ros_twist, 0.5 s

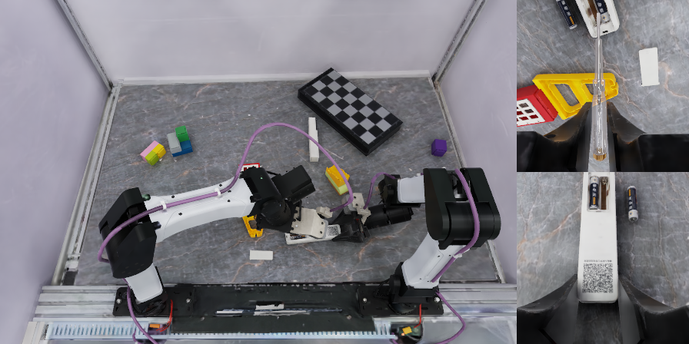R 181 -162 18, -10 93 -37, 99 10 0, 36. L 171 5 110, 7 -24 -97, -96 26 -14, 13. Camera -164 13 955, 49 3 -87, 0 -100 -3

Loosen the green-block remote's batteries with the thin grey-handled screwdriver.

right_twist: {linear: {x: 0.000, y: 0.000, z: 0.000}, angular: {x: 0.00, y: 0.00, z: 0.00}}
right_gripper: {position: 0.009}
left_twist: {linear: {x: 0.028, y: -0.027, z: 0.001}, angular: {x: 0.20, y: -0.17, z: -0.63}}
left_gripper: {position: 0.000}
